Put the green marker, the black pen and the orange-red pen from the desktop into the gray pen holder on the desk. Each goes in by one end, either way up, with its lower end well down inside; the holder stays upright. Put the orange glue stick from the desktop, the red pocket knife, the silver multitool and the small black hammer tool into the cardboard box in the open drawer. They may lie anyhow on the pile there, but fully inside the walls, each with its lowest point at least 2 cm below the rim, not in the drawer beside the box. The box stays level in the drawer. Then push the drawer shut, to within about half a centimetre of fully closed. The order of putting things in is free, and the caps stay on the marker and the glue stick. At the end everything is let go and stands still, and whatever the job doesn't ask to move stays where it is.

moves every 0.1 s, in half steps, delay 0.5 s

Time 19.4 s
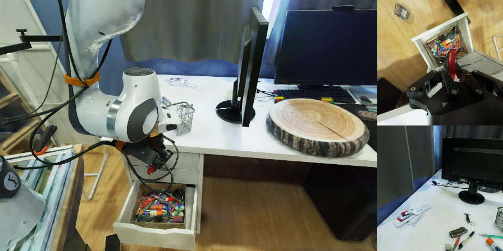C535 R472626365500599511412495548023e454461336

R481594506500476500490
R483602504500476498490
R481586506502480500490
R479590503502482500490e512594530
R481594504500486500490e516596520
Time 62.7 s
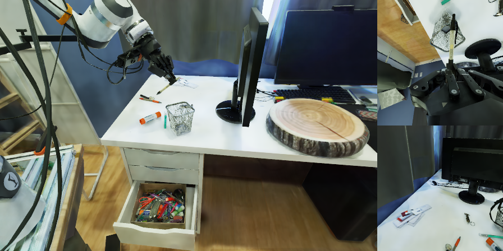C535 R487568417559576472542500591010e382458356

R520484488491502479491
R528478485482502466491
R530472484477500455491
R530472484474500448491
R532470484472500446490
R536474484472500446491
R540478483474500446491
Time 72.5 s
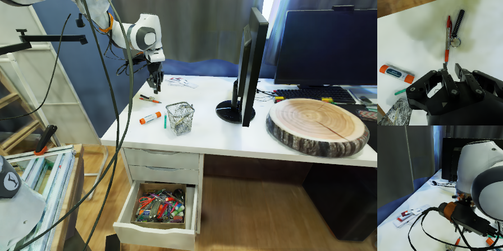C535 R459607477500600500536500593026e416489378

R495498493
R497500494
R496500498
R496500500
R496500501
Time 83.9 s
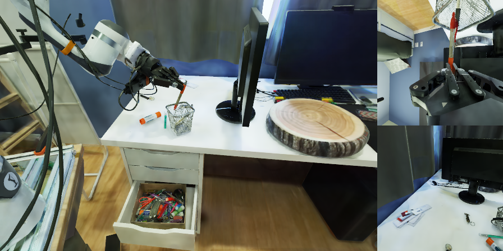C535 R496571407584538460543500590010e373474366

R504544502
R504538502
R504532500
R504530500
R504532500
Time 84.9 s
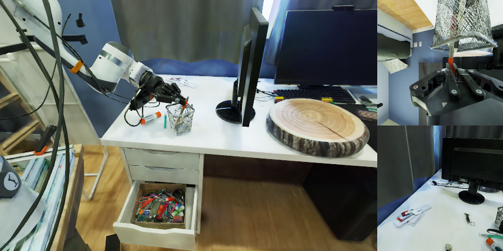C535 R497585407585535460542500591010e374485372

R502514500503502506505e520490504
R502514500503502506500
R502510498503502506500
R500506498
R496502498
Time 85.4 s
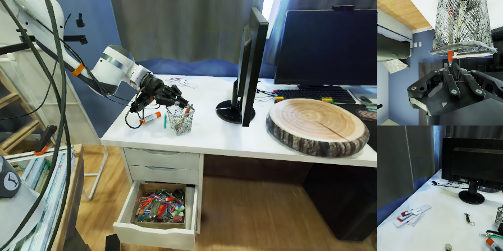C535 R498588407585535460542500591022e375487373

R494500499
R492498499
R494498499
R497498496
R501498494
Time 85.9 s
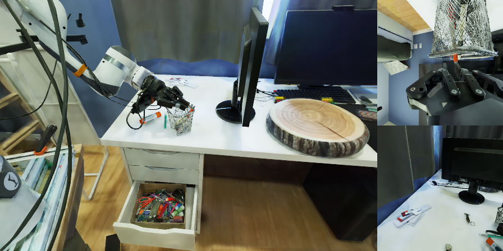C535 R499590407584537460543500590025e376487374

R501498492
R501498492
R500498496
hold
hold
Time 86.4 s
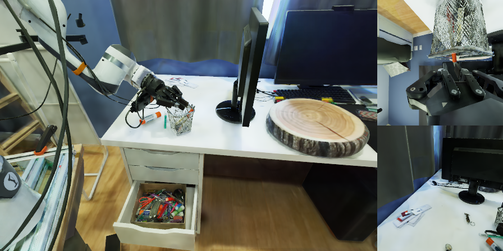C535 R498590408583539460543499590025e377486374

hold
R485470508
R468446516
R450426526503488508500
R440412531506476517500
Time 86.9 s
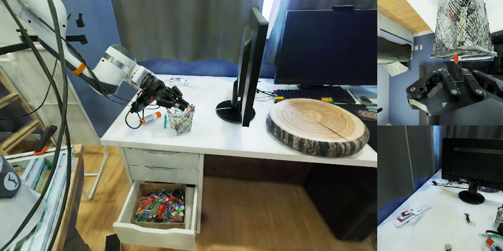C535 R498590407583538460543500590025e377485373

R438422527507466527500
R439440519510460535500
R442462513507460539506
R444472513507458541506
R443482517505458541506
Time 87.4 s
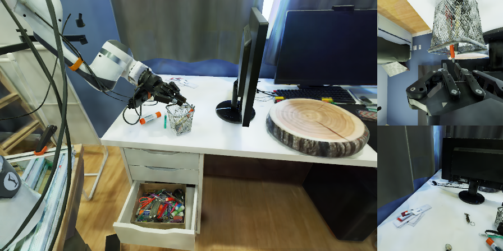C535 R495585411584539463540500592025e376481371

R443484523503458541500
R442490527501458540500
R444494529499456540500
R446500529499456538500
R452508530497456538500
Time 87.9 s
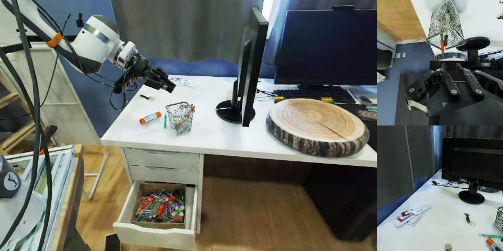C535 R485575417582556486517500599031e376462358

R456516529495456538506
R460524529491456537506
R462528528489456537506
R466534526489458537500
R469538522488458535500
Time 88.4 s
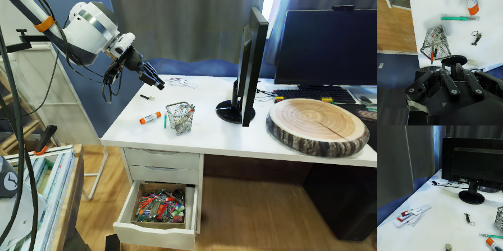C535 R474576423567574506490501599032e386450348

R473544521486458532500
R476552517484458530500
R478560515482458530500
R480572514480462528507
R483580510479468524507
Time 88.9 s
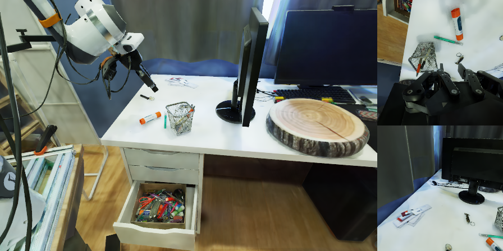C535 R466581428545588517463501593041e402445345

R483586506477474519505
R486584502482484514500
R488582502484492512500
R488580499487498508500
R490576497489500509500
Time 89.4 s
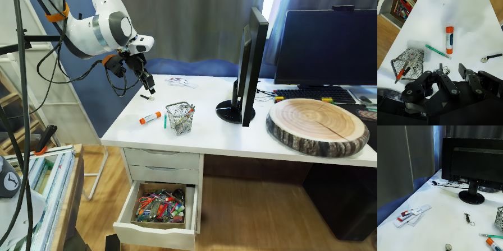C535 R460585433523595519439498579045e415446344

R493572495489502507500
R493570493489502507500
R495568493491502507500
R495568493491502507500
R495564493491502507500
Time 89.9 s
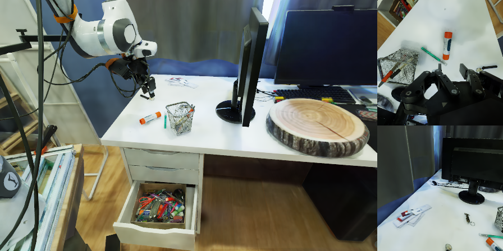C535 R457591435516597516430499572048e419449347

R497560492491504505500
R499556490493504505500
R499552490493504505500
R499550490493504505500
R499550490493504505500
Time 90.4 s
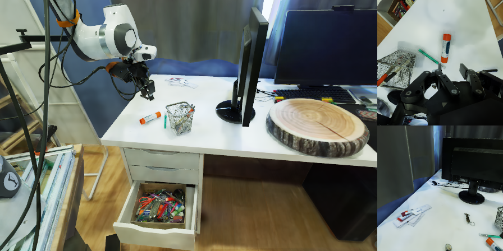C535 R456595436515598515429500571048e420451350

R500550488493504505500
R499546490493504505500
R501536492496502503500
R500522498
R500506500
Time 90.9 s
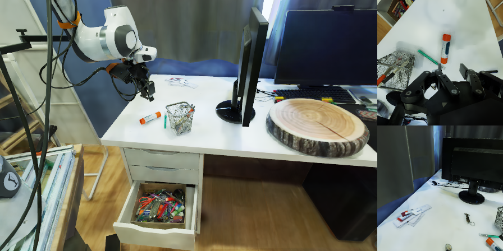C535 R456596436514598515429500571048e420452351

R500496502
R500492500
R498492498
R499492496
R499494496
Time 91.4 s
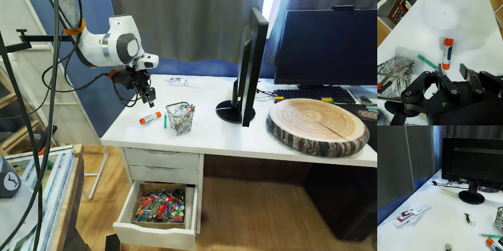C535 R455603435512599511430500572048e421455354

R499494496
R499494496
R499494496
R497496494
R497498494
R497500494
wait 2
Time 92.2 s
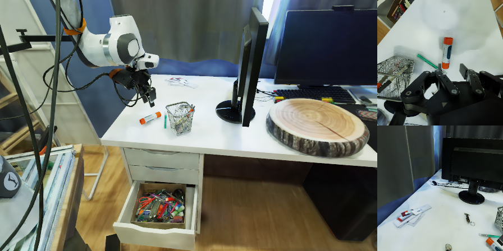C535 R456602436512599512430500572048e421455355

hold
hold
hold
R500516500
R498534498500502500500
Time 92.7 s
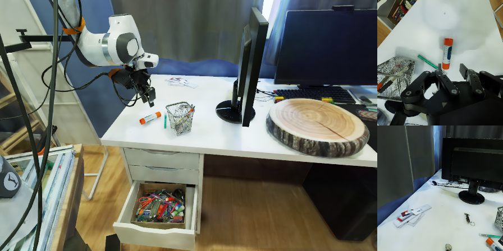C535 R455602435512599512430500572048e421455354

R499554496
R499572496498504498500
R502580500
R503578504500506498500
R507568509500506498500
R510560513500506498500
R514548516500506498500
R514542518
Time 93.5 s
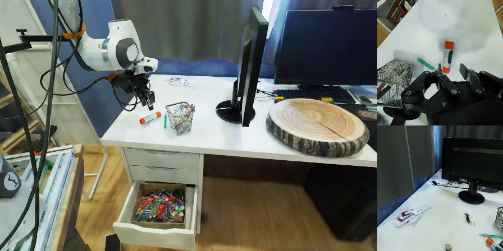C535 R454607433512599512430500571048e422457356

R512536518
R512532516
R512526514
R510522513
R510520513500504496460
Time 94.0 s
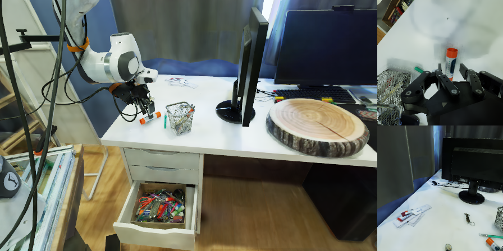C535 R454616432511599512430499572048e423462361

R511518511500504498460
R511518511498504498460
R511518511498504498466
R509516509498504498475
R507516505498502498476
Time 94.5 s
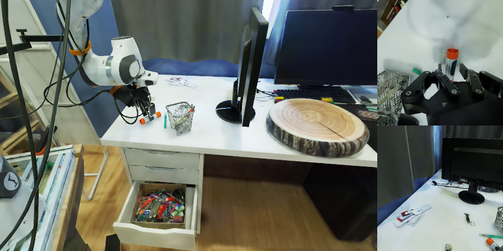C535 R454618432511599512430499572046e423464363

R504516500498502498476
R500516496
R500516496
R500516496
R500516496
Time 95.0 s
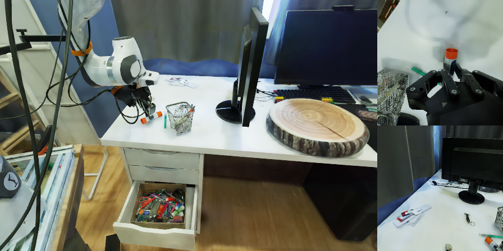C535 R455619434512598513432499573025e423465363

R500516496
R500516496
R500504496
R500492496
R500466496
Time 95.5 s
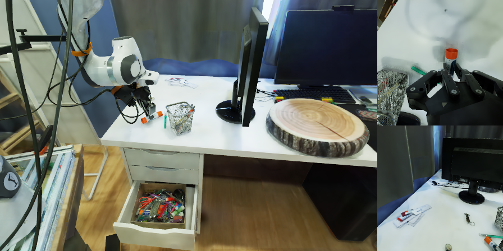C535 R455619434513598513432499574025e422465364

R500440496
R501420494
R499404492
R498414488
R494434483
R491454477
R489470474
R489474474
R489474476
R492472481
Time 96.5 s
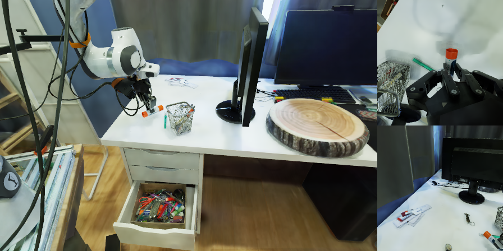C535 R456611437514598513433500574025e422461361

R493474489
R497480496
R498490500
hold
R500506502
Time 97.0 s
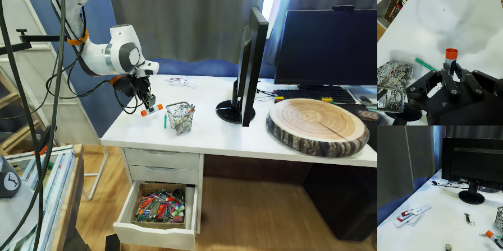C535 R456609435514598512432501574025e421459359

R501508504
R501508504
R501508504
R503508504
R503508504
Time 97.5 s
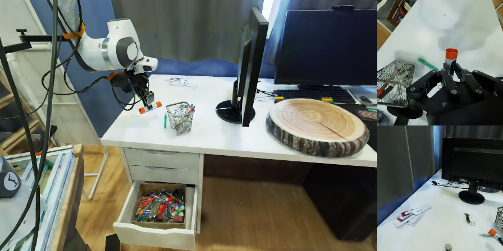C535 R455605433513598512433500574025e421456356

R503506506
R503504506
R503502508
R503500508
R503500506
R501500504
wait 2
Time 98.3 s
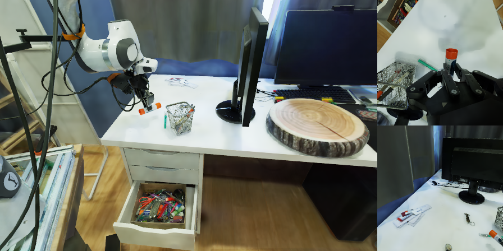C535 R455606433513599511432500574025e421456356

hold
R487486476500498500490
R476472453
R474470448
R467458427502490502490
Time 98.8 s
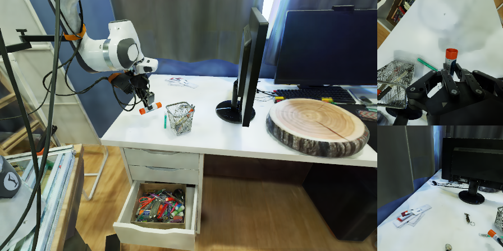C535 R455606434513598511432500573025e421456356

R464450415501484504490
R462444401501478504490
R469450411501482504490
R475452406503478504490
R478454401503474506490
R479458391503468508490
R485464411503478506490
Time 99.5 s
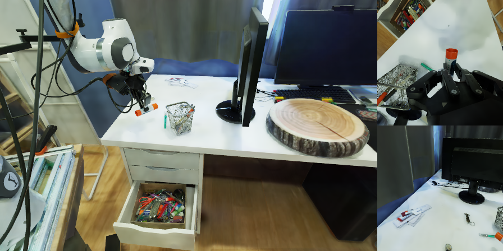C535 R451604426511599512428500570025e421452351

R491470408503478504490
R492476404501474504490
R491482394501470506490
R497484415501478504490
R501496413502478502490
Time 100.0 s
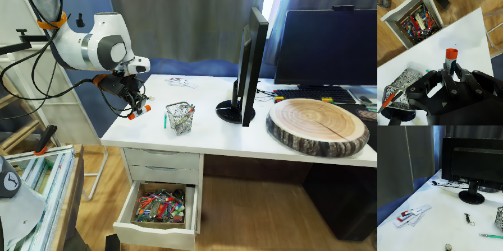C535 R448599412505599514418496556025e423445339

R501510409500474502490
R498524401500470504490
R500520421500478502490
R501536430500478502490
R498552439500474504490
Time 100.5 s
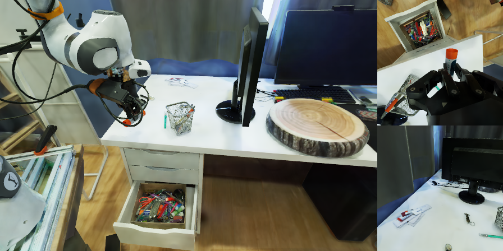C535 R447597398497599515410491542025e425441329

R494568437499470506490
R496558451499478506490
R498568455499480506490
R499578460499478506490
R501588460497474506490
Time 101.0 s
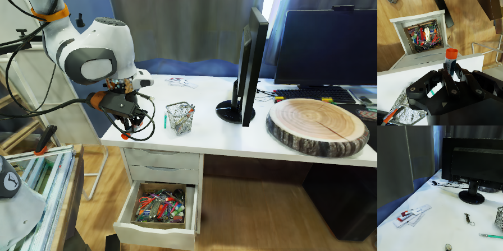C535 R448601385492599514404488525025e430441325

R500576470497480506490
R501582478498486504490
R500588482498490502490
R502598482498490500490
R500584484498492500490
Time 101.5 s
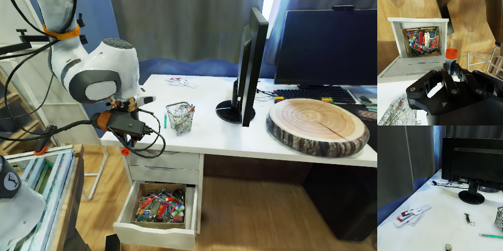C535 R447612376486598511402485510025e442448327

R500588484
R504594486
R506602485
R504586486
R504590486
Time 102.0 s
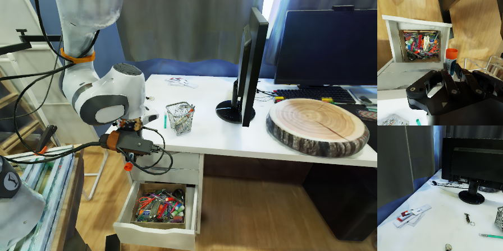C535 R447626372482598509402482501025e454459334

R503594488
R505602489
R505586489
R505592491
R505594491
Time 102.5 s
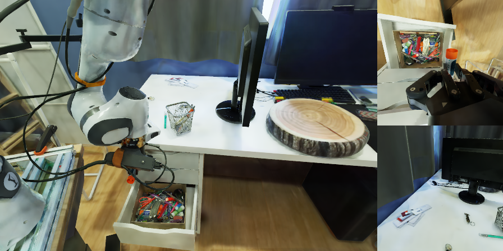C535 R447641370481598509402481500025e462474341

R507602491
R505586491
R505590491
R505594491e504596517
R507602491e500604514
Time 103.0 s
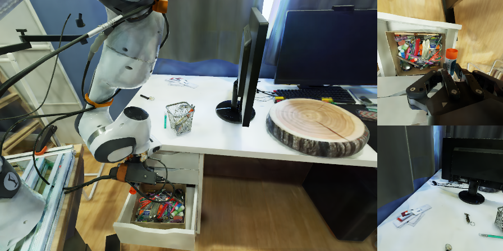C535 R447656370481598509402481500025e468490346

R507586491
R503590492
R503586492
R505584493
R505576491
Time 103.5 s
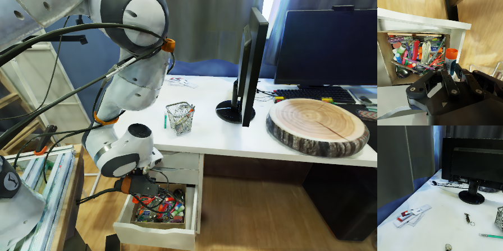C535 R447671369481598509402481499025e470506348

R505556489
R506548487
R508540485
R508536485497500496490
R506532483497500496490
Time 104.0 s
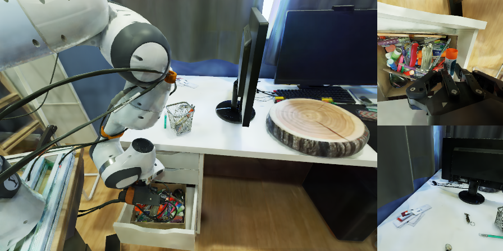C535 R447685370480598510402480499025e470520348

R506530481495500495490
R504522480495500495490
R504522480494500497490
R506522481494500497490
R504524480494498497490
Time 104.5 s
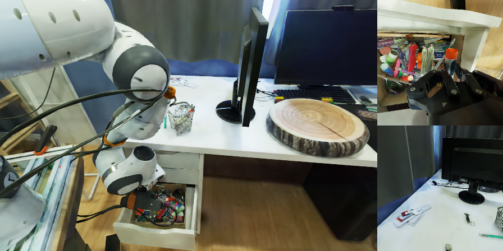C535 R447693371481598511402481499025e470528348

R504520480494498497514
R503514478494498497514
R503510478494498497514
R503506478494498497506
R503506478494498497500
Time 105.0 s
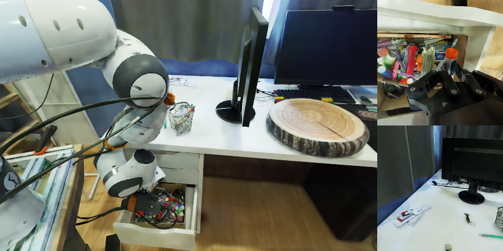C535 R447696371481598511402481500025e469531348

R503506478494498497500
R502504480494500497500
R500502486
R499500494
hold
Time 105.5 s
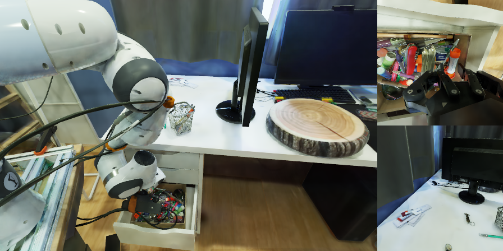C535 R447698371482598511402481500039e469533347

hold
hold
hold
hold
hold
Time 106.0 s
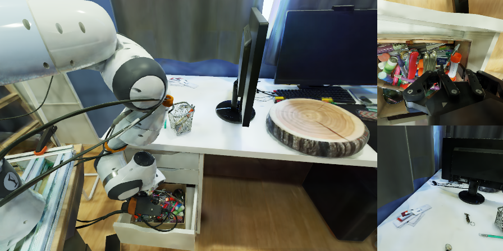C535 R447699368482598508402482500039e468533349

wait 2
R498466500
R498434500
R498388500
R498352500
R498326502
R494358501
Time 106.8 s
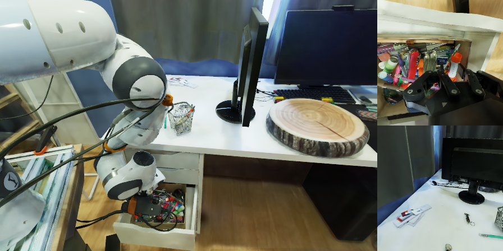C535 R447699368483598508401483500039e468532349

R490352501
R488348500
R485336504
R487322510496500503500
R488314515494500501500
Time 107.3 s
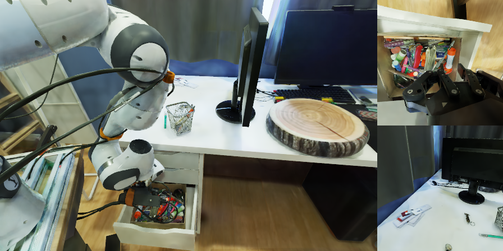C535 R449682369485598509401485499039e469518350

R489358511494500501500
R488358517494498501500
R487356523492498499500
R489348541492498497495
R491336557493498495495
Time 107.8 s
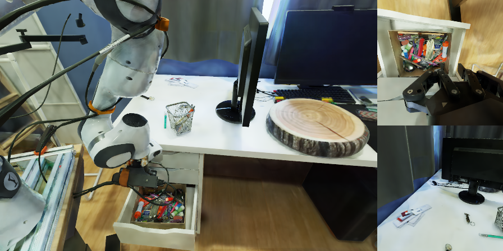C535 R449658370486599510401486499039e466493349

R490336577493496493500
R489342589493496493500
R488370593493498493500
R493398590493498495500
R499424589493500495500e437464486
